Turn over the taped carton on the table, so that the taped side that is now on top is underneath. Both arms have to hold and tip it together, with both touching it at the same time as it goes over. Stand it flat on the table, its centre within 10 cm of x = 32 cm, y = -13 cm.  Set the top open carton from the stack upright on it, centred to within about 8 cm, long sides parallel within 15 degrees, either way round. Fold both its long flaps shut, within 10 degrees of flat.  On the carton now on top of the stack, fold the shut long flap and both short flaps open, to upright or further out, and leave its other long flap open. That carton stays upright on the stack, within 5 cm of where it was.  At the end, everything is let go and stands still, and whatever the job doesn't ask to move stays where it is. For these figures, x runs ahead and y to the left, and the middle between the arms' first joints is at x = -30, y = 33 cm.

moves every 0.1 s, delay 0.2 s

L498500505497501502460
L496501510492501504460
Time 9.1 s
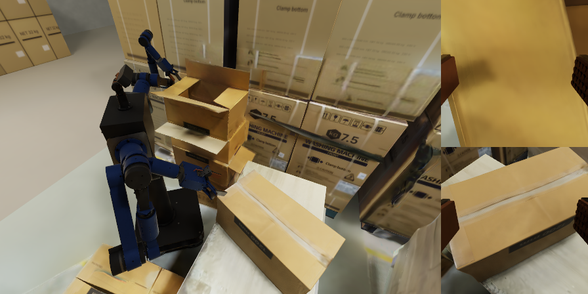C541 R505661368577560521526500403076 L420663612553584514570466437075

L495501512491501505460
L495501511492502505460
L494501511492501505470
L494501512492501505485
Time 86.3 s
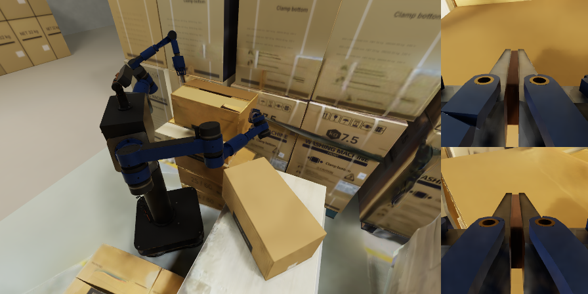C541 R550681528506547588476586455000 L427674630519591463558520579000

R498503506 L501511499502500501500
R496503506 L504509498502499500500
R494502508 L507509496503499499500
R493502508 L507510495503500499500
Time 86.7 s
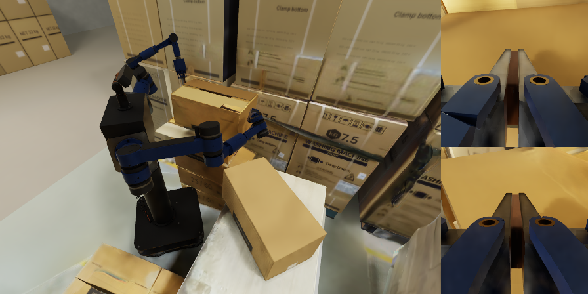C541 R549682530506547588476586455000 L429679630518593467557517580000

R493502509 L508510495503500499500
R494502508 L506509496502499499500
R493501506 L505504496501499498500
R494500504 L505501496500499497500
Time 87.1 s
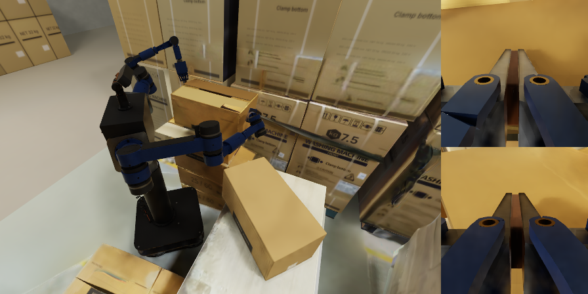C541 R546684534506547588476586455000 L432683628520594471557512581000

R494498503 L505497497499500497500
R495495502 L504495498498500497500
R497487500500500501500 L504488498497500496500
R499481498 L503482498496500496500
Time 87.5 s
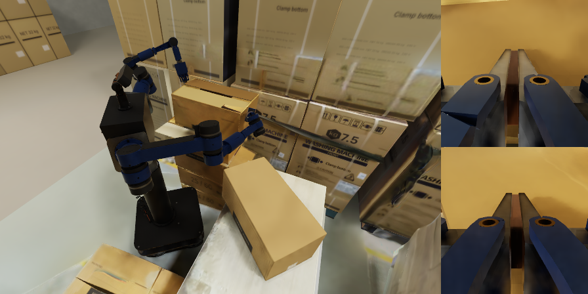C541 R547683534508547588475586456000 L433683628524592471556511582000

R499479496 L506479496496501495500
R499480493 L507480495496501495500
R500482490501499501500 L509482494496501496500
R501483488 L510483494496501496500
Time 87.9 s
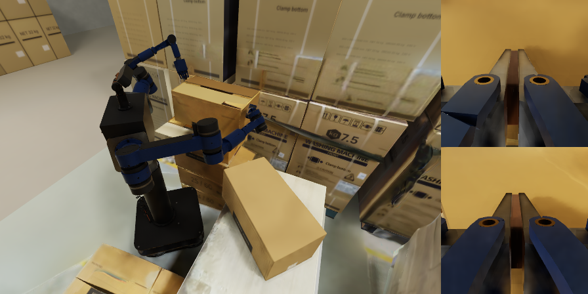C541 R547675532508547588474586456000 L435675627530589466557513581000

R500491493 L507490496498501497500
R498497499 L503497498
R497500501
R498500501
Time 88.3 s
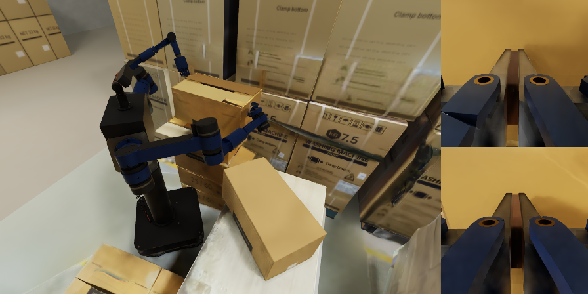C541 R548671528507547588474586456000 L437671625532587462558513581000

R498500501
R497500501
R497500501
R497500501
R498500496 L504499496
R500500490499499501500 L508499494
R501500487 L509499493
R500500487499499500500 L510499492501501499500
R500500487498499501500 L510499492
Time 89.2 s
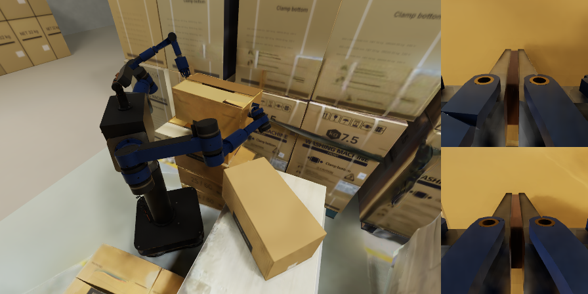C541 R549671524506548588473585456000 L440671623532587463558513581000

R501500487 L510499492500502499500
R501499488 L509499493
R501500487 L509500492
R500500493499500501500 L506500495
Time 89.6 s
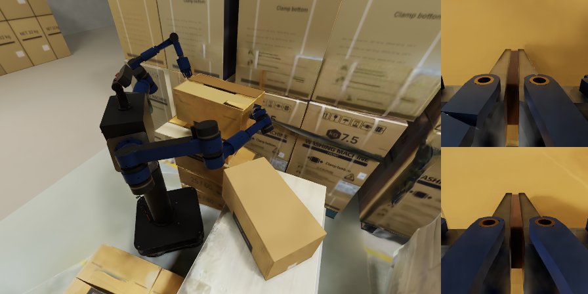C541 R550671519505549587473584454000 L443671621533587463559512580000

R499500492 L506500495501501499500
R500499489 L508499493
R501499487499500500500 L509499491
R501500487 L510499491501502499500
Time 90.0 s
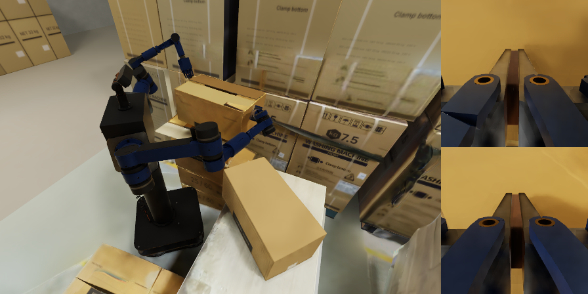C541 R550671514505550586472584453000 L446671618533587463559511580000

R501500487499500501500 L509499491
R501500487 L509499491
R500500487 L509500491
R500500487499499501500 L509500491500502499500
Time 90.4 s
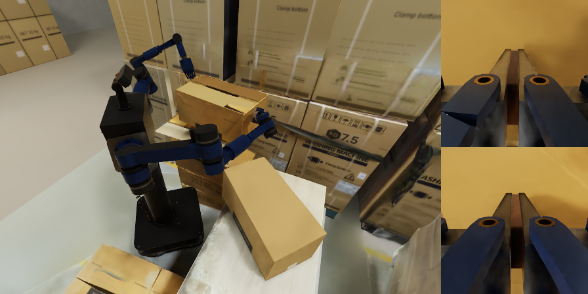C541 R551671508505551586471583452000 L450671615533587464561510579000

R500500493 L506499495
R500499493 L506499495
R500499489499501500500 L508499492501501499500
R501500487 L509499490501502499500
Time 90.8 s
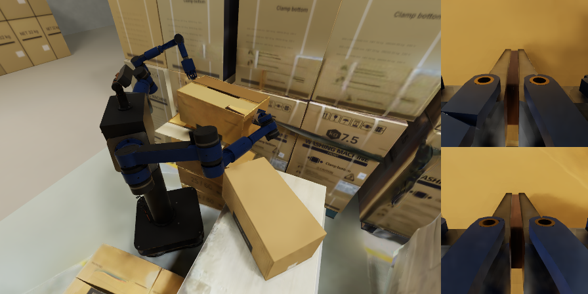C541 R552671503504552585471582451000 L453671613533587464562509578000

R501499487499500501500 L509499490
R501500487 L509500491500502500500
R501500487 L509500491
R500500487499501501500 L509499490500502499500
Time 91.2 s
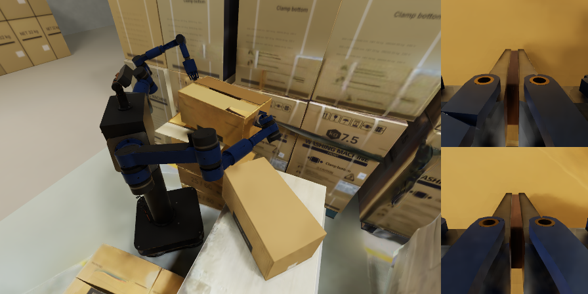C541 R553671497505554584469581450000 L457671609533587464563508577000

R500500487 L509499490
R500499493 L505500494
R500500493 L505500494500501499500
R500500489499500501500 L508499491501502499500
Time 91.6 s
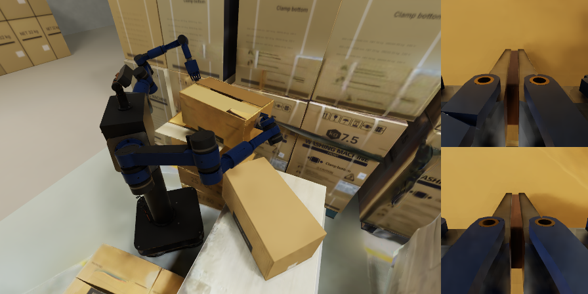C541 R554671492505555584468580450000 L460671606533587463565508576000

R501500487 L509499490
R501500487499501500500 L509499490
R501500487 L509499490500502499500
R501499487500501501500 L508499490
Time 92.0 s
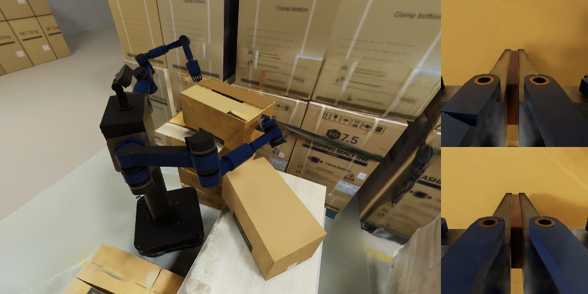C541 R555671487506556583467579449000 L463671602533587464566507575000

R500499487 L508500490
R501500487499500501500 L509500490500502499500
R500500493 L505499494
R500500493 L505499493
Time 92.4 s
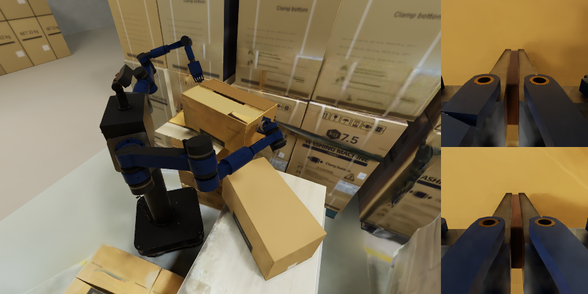C541 R555671481506557582465578448000 L467671599533587463567506574000

R500500489499501500500 L508499491500501499500
R501500487 L509499489
R501499487 L509500489500502499500
R501499487500501501500 L509500489
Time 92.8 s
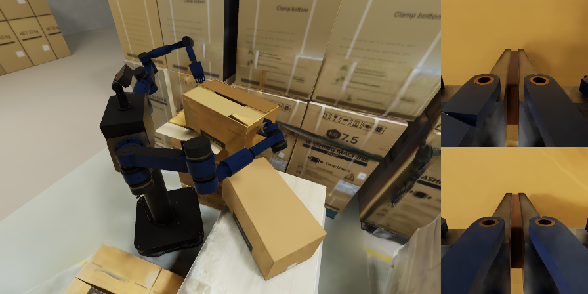C541 R556671476507558581465578448000 L470671596533587463568505573000

R501500487 L508499489501502499500
R500500487499501501500 L508499490
R500500487 L509499490
R500499493 L505499493
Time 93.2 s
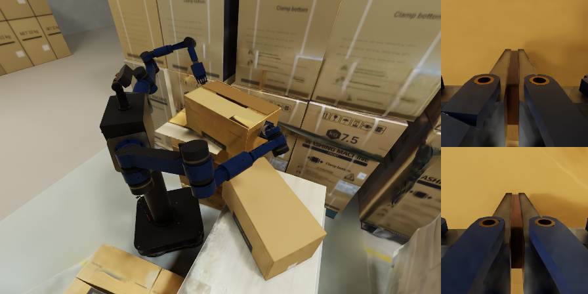C541 R557671470508558581463577448000 L473671592533587463570504571000

R500500493 L505500492500502499500
R500500489499501500500 L508499490
R501500487 L509499489
R501499487 L508499489500502499500
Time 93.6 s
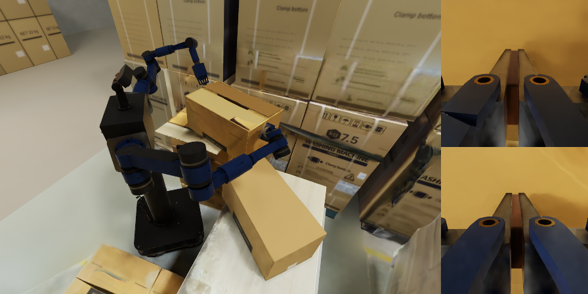C541 R558672466509559580462576448000 L476671588533587463571503571000

R501499487500501501500 L508500489
R501500487 L509500488500501499500
R501500487499501500500 L508499489500501498500
R500500487 L508499489
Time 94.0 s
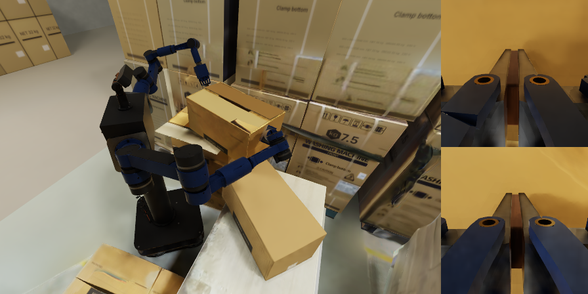C541 R559671460510559580461576448000 L480671584534586463572502569000

R499499493 L505499493
R500499492 L505499492500502499500
R500500489499501501500 L508499490
R501500487 L509500488
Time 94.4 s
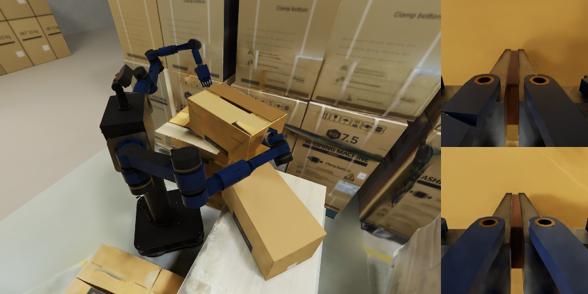C541 R559671455510560579461576448000 L482671581535586462573500568000

R501499488 L508500488500501499500
R501500488 L508499489
R501500487500501501500 L508499489500501499500
R501499487 L508499488
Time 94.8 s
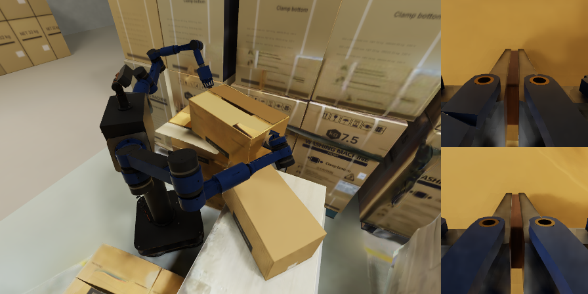C541 R560671449511561578459575447000 L486671576535586462574499567000

R501499488499501500500 L508499488500501499500
R500500493 L505499492
R500500493 L505499493499501499500
R500500489500501500500 L508499490
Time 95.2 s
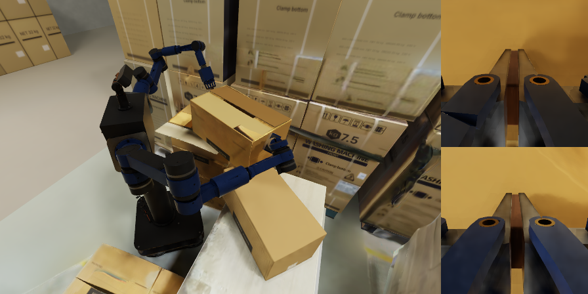C541 R561671444512562578458574447000 L489671572535586462575498566000

R501500487 L508500488500501499500
R501499487500501500500 L508500488
R500499488 L508499488500501499500
R501500488499501501500 L508499488
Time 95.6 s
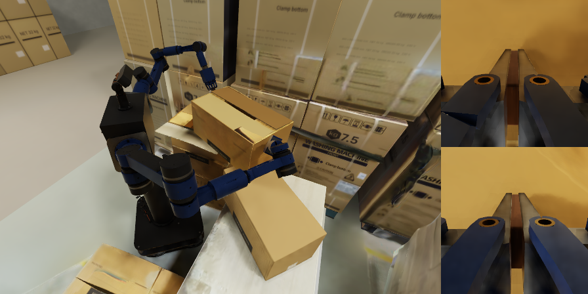C541 R561671438514562577457574448000 L492671568536585461576497565000

R501500488 L508499488499501499500
R501499488 L508499488
R500499492 L505500492
R500500492500501500500 L505500492500501499500
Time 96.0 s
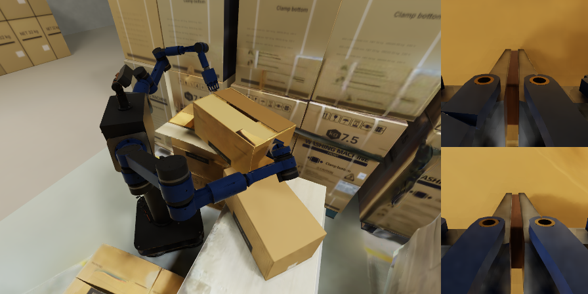C541 R562671432514563576456573448000 L496671564537584461577496564000

R500500489 L507499490
R501500487499501500500 L508499487500501499500
R501500488 L508499487
R501499488500501500500 L508499487500501498500
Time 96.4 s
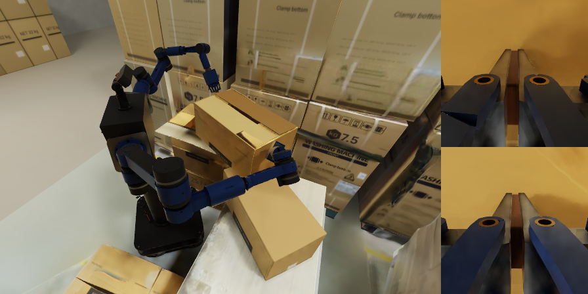C541 R563672428515564576455573448000 L498671560537584460578495563000

R501499488500502500500 L508499488
R500500487 L508499488499501499500
R500500487500501500500 L508499487
R500500493 L504500492
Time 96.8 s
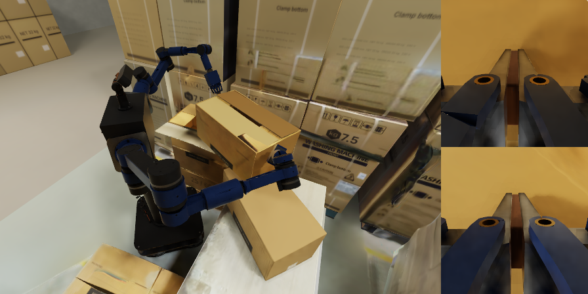C541 R563671422517564575454572449000 L502671556538583460578494562000

R500499493 L505500492500501499500
R501500490499501501500 L507499489
R501500487 L508499487500501498500
R501499488 L508499487
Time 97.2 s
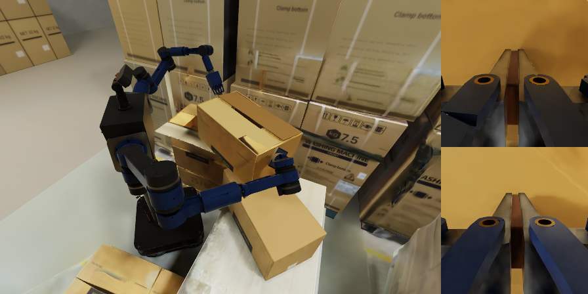C541 R564672417518565574453572449000 L504671552539583460579493561000

R501500487500501500500 L508499487
R501500488 L507499487499501499500
R501499488500501500500 L507499487
R501499488499502500500 L508500487500501498500
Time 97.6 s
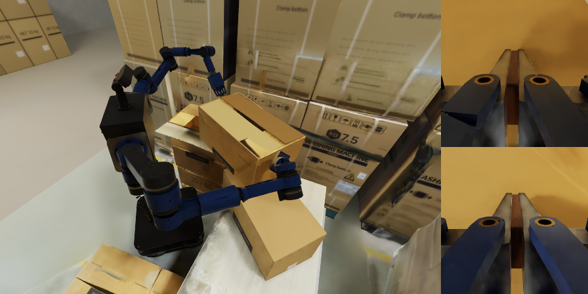C541 R565671411519565573452571449000 L508671547540582459579492560000

R500500493 L505500491
R500500493 L504499492
R500500490500500500500 L507499489
R501499488500501500500 L508499487499501499500
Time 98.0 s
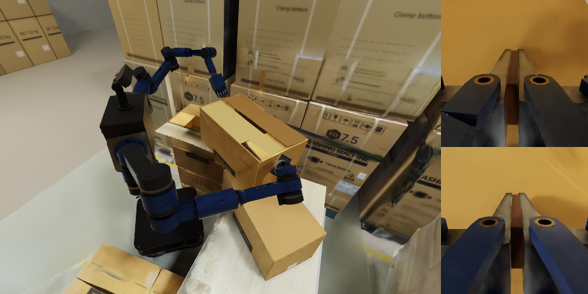C541 R565671407521566572451571449000 L510671543541581459580490560000

R501499488500501500500 L508499487499501498500
R501500488500501500500 L507499487
R500500488500501500500 L507499487500501499500
R500500488500501500500 L508499487
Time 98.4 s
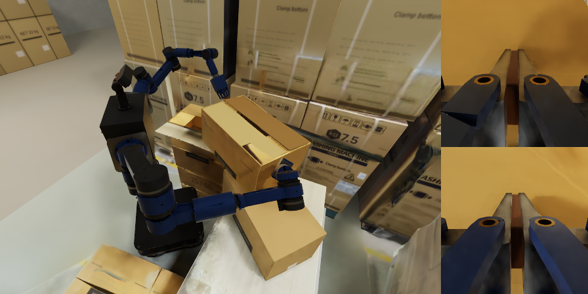C541 R566671401522566572450571450000 L514671538542581458580489559000

R501499488499501500500 L507499487500501498500
R500499493 L504499491
R500499494500501499500 L504499491
R501500490 L507499488499501499500
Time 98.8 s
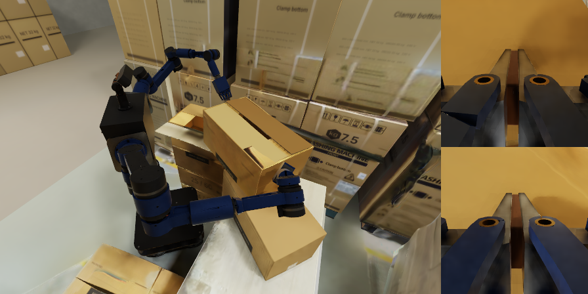C541 R567671395523567571449570450000 L516671534543580458581487558000

R501500488500501500500 L508499487
R501500489 L507500487499500498500
R501500488500501500500 L507500486
R501500488 L507500486500501499500
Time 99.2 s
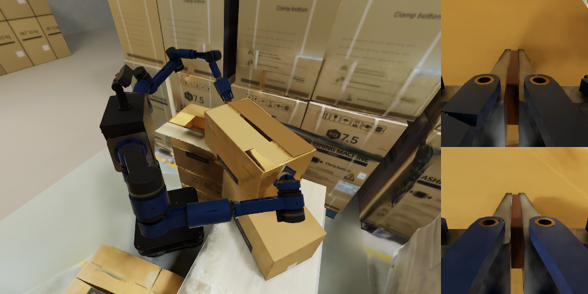C541 R568671390525567570449571451000 L520671529544579457580486558000

R500499488500502500500 L507499486
R500499488 L507498487499501498500
R500500493 L505499491
R501500494499500500500 L504500491
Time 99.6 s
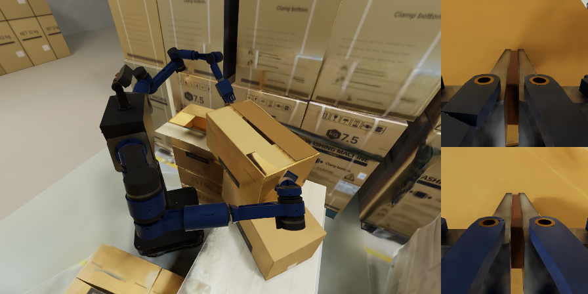C541 R568671384528567569447570452000 L523671524545578456581485557000

R500500490499501500500 L506499489500500499500
R501499489 L507499487499501498500
R501500488500501500500 L507499486
R501500489500501499500 L507500486
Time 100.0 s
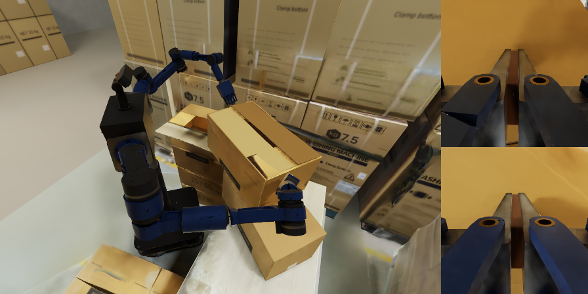C541 R569671379528568568447570452000 L525671520547576456581484557000

R501500488500501499500 L507499486500501498500
R501500488500501500500 L507499486
R500500488500502500500 L507499486499500499500
R500500494 L504499492
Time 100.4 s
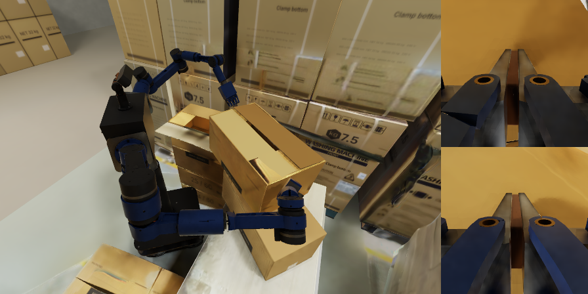C541 R570671374531568567446570453000 L529671515548576455581482556000

R500499494 L504499491500501499500
R501499491499500500500 L506499488499501498500
R502500489499501500500 L506500486
R501500489500501500500 L506500487500500499500
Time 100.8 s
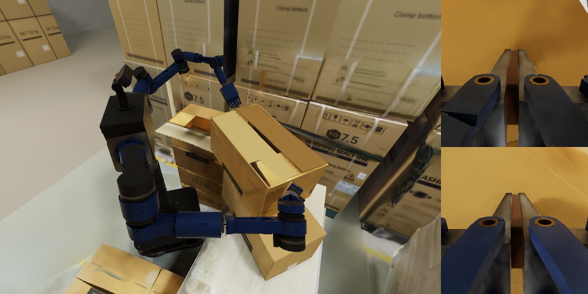C541 R570671369532568565446570453000 L531671511549574454581481556000

R501500489500502500500 L506499486500500498500
R502500489 L506499485
R502500489500501499500 L506499486499501498500
R501500489 L507499486
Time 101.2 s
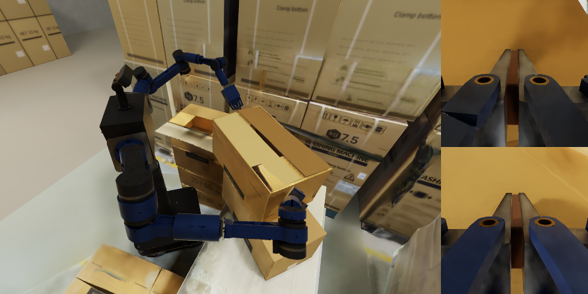C541 R571671363534569564445570455000 L534671506550574454581480556000

R500500494499500500500 L504499491
R501500494499501500500 L503499491499501499500
R501499491 L505499488
R502499489500502500500 L506500486499500498500
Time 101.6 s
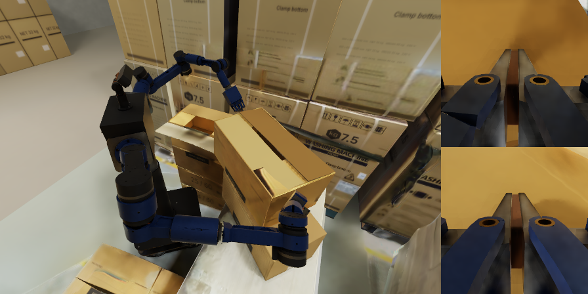C541 R572671359536569563445570455000 L536671502551572453580479556000

R502500489 L505500485
R502500489500501499500 L505499486500501498500
R502500489499502499500 L506499486
R501500489 L506499486499501499500
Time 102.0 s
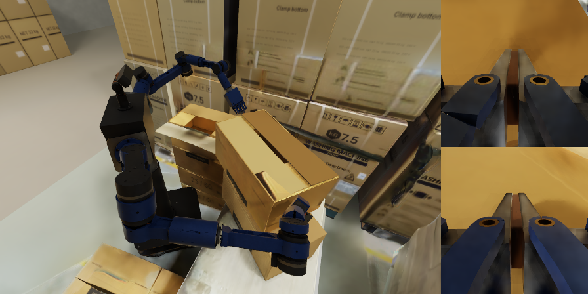C541 R573671353538569561444570456000 L539671497553570453580477555000

R502500489500501499500 L506499485499501498500
R501500495 L503499491
R501501494500501500500 L502500491
R503501491499501500500 L504501487499500499500
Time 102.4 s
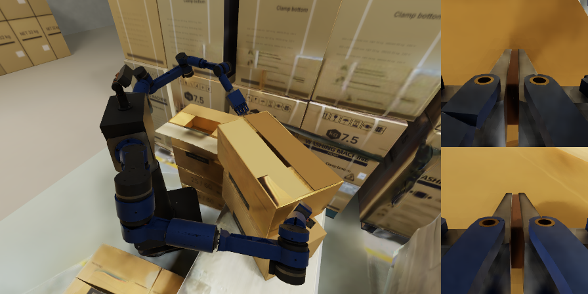C541 R574671348540569560444570457000 L541671492554569452580476554000

R503502490499501500500 L504501485
R504502489499502500500 L503502485500501498500
R504502489 L503501485
R503502490500501499500 L504501485
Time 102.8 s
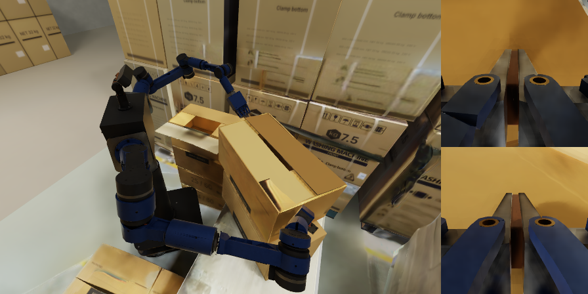C541 R575672343542570557443570457000 L543672487555568451580474554000

R503503490499502499500 L504501485499500499500
R503502489 L504502485499501498500
R502501495 L502501491
R502505497500501500500 L501504492
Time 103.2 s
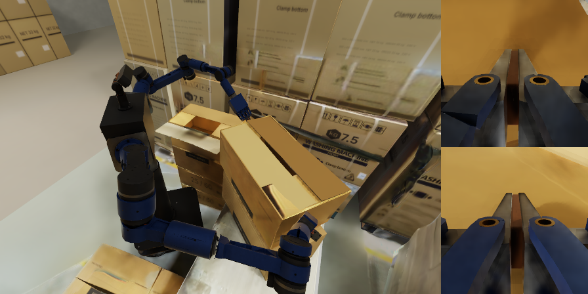C541 R577673337545570555442570458000 L545673481556567451580473554000

R502508494499502501500 L502507490500500499500
R502510492 L502509488501501499500
R503510493499501500500 L503509489
R503510493498502500500 L503509489500501499500
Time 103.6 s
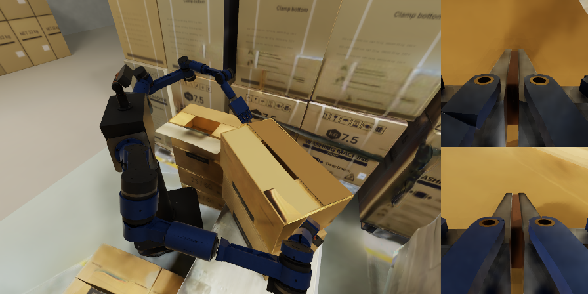C541 R578675334545571553441569458000 L546675478556566451580472553000

R502510493 L502509489500501498500
R503510493499501501500 L502509489
R502509495 L502507490501500499500
R503504493499502500500 L499504500502501500500
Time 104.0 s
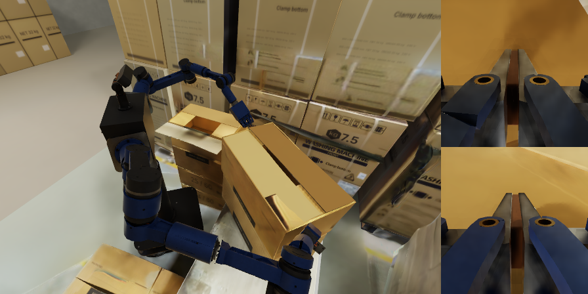C541 R580679330547572551439568459000 L548679474557566451580470552000

R504502490499502499500 L494501509503501501500
R505501490500502499500 L493500511503500501500
R502479486502502497540 L492478511
R499458485504502495540 L489458510501501500500
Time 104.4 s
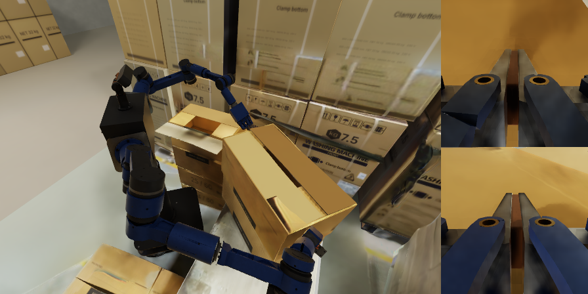C541 R581680328548572550439568460000 L545681474556568452581469549000

R496450486506502493540 L488449505
R492450488506500493540 L486448499499501499500
R487450489506500494534 L484449496
R485450491506500494523 L483450496499500498500
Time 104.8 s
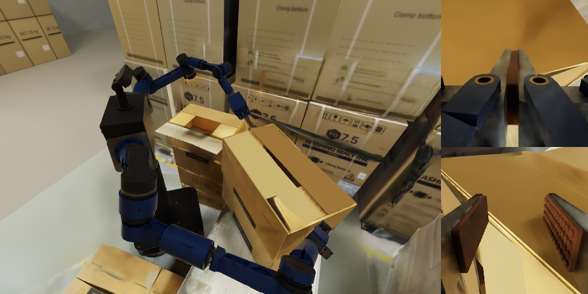C541 R579662323554564554444575466052 L540662476555568452582469549000

R491472494503500496508 L491471497
R498492498 L498492499
hold
hold
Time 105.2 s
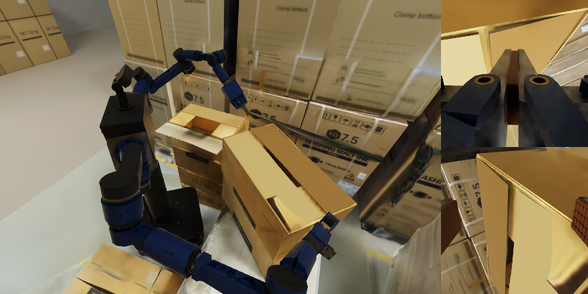C541 R575649320558558557449580470074 L536649475556566451581467548000

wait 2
L497507504503501501500
L488528514509502503500
L477551528517504505500
L468566545525505506500
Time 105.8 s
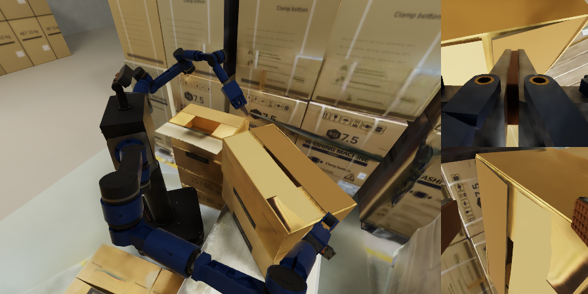C541 R575649320558558557448580470074 L533654478554571454582466546000

L461573560530506507500
L458570571532506507500
L458560578533505507500
L460547579532505506500
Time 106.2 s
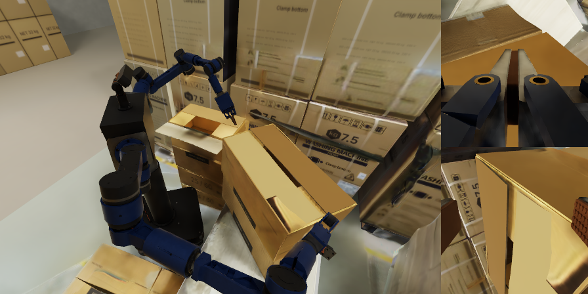C541 R575649320558558557448580470074 L517684503543589486589460522000

L464533574529505505500
L471520564525504504500
L480510548518503503500
L488505527510502501500
